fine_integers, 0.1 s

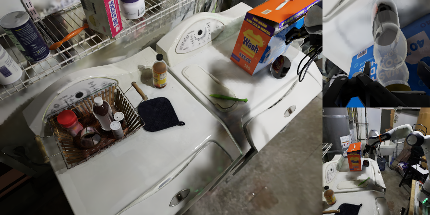R 784 -155 197, 34 0 -94, 1 100 0, 69. Camera 70 474 813, 55 -2 -84, -5 -100 -1
78430,-15507,19693,141,27920,36,6874

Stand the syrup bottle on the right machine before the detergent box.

78057,-15507,20202,129,27930,18,6784
